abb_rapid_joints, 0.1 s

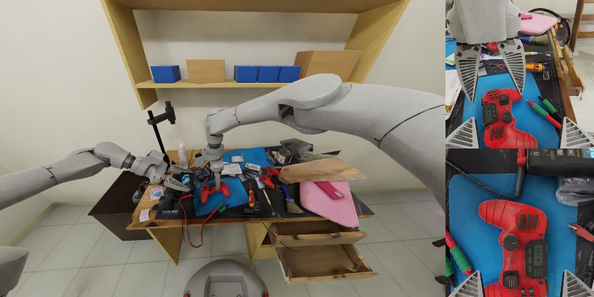R joints 50 1 -120 -71 47 -43 55, 519 61 97, 0 1 -100, 96 28 0, 85. L joints 21 80 47 -93 -48 -6 -68, 462 190 168, 8 -83 -55, -100 -8 -2, 89. Base. Camera 59 25 647, 81 -1 -58, 0 -100 0
T_ROB_R: MoveAbsJ [50.2,1.3,-119.8,-70.9,46.6,-43.1,55.5], vmax, fine, tool0;
T_ROB_R: g_MoveTo 84.5;
T_ROB_L: MoveAbsJ [20.6,80.1,46.6,-93.4,-47.6,-6.3,-67.7], vmax, fine, tool0;
T_ROB_L: g_MoveTo 88.7;
Set_base [0.0,0.0,0.0];

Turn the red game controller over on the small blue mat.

T_ROB_R: MoveAbsJ [49.9,1.3,-120.0,-70.7,46.4,-43.1,55.5], vmax, fine, tool0;
T_ROB_R: g_MoveTo 86.4;
T_ROB_L: g_MoveTo 90.3;
